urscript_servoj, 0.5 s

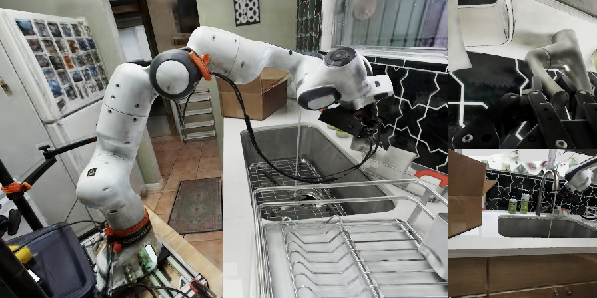R joints -33 30 -3 -86 38 150 -41, 708 -449 382, 64 -10 -76, 31 94 14, 27. Camera -119 -630 707, 60 67 -44, 70 -70 -12
servoj([-0.5684, 0.5287, -0.0460, -1.4998, 0.6692, 2.6188, -0.7219])
rq_move(178)

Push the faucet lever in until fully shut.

servoj([-0.5364, 0.4654, -0.0579, -1.5808, 0.6319, 2.6364, -0.6706])
